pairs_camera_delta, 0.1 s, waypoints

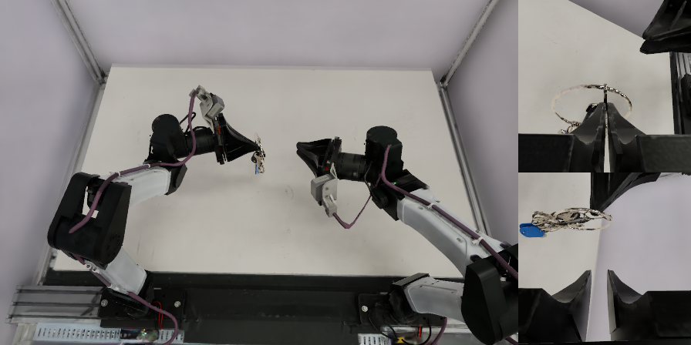R 95 -49 860, -94 -14 33, -11 -77 -63, 12. L -16 -66 896, 97 -20 13, 23 60 -77, 2. Camera 956, 0 -50 -87

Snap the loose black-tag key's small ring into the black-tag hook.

R: position x=-1 y=+7 z=+2 rotation rx=-2.1 ry=-0.7 rz=-2.1 grip=-1 | L: position x=+0 y=-1 z=+0 rotation rx=+0.2 ry=+0.2 rz=-0.1 grip=-2
